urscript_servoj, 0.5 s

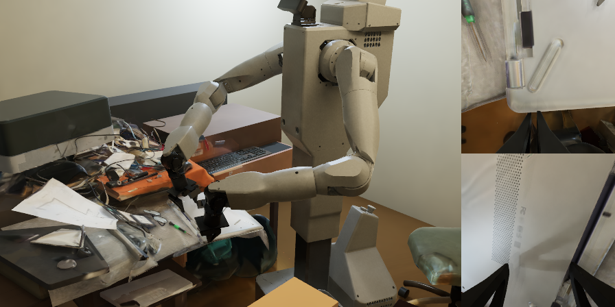R joints -62 -21 93 66 4 -28 81, 556 -16 32, -31 -3 -95, 90 32 -30, 63. L joints 24 43 -40 -83 -16 20 71, 554 249 23, 0 -34 -94, -100 -4 1, 6. Camera 993 1710 896, -31 -89 -34, -94 33 0
servoj([-1.0879, -0.3594, 1.6186, 1.1534, 0.0627, -0.4873, 1.4169]) # right
rq_move(77) # right
servoj([0.4198, 0.7501, -0.7052, -1.4495, -0.2852, 0.3482, 1.2472]) # left
rq_move(238) # left

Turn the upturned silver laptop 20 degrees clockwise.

servoj([-1.0843, -0.3705, 1.6190, 1.1647, 0.0636, -0.4897, 1.4196]) # right
rq_move(79) # right
servoj([0.4189, 0.7404, -0.7013, -1.4470, -0.2913, 0.3467, 1.2489]) # left
rq_move(241) # left
